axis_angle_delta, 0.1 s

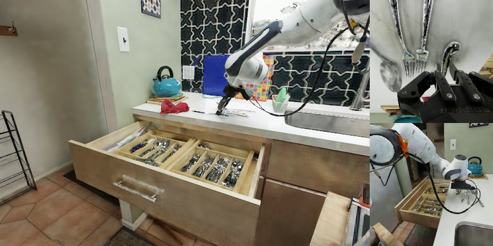R 669 -258 19, 40 13 -91, -30 95 0, 27. Camera 137 522 298, 67 -66 -34, -70 -71 0

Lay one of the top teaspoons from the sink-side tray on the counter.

position: -0.5 0.4 2.3; rotation: -0.26 0.65 -0.71 0.6; gripper: 1.5
